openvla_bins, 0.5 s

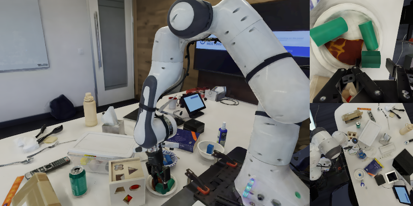R 27 365 794, 19 98 9, 62 -5 -78, 60. Camera 661, 2 -94 -34

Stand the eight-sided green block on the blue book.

128 129 128 128 128 128 172
